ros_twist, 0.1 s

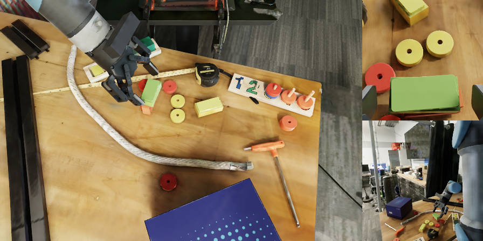R 433 -96 62, 18 56 -81, 95 -30 0, 84. Camera 774 -14 559, -45 0 -89, -1 100 0

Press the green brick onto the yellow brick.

twist: {linear: {x: 0.000, y: 0.000, z: 0.000}, angular: {x: 0.00, y: 0.00, z: 0.00}}
gripper: {position: 0.084}
